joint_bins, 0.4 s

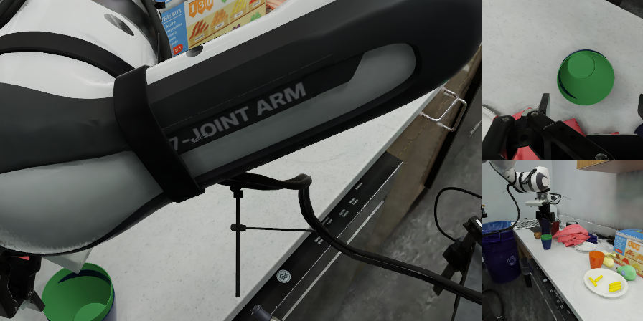R joints 17 28 12 -84 -6 111 19, 619 312 155, 0 0 -100, -20 98 0, 88. Camera 338 438 612, 31 -57 -76, -88 -48 0

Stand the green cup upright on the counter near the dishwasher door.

128 134 127 120 126 142 129 255
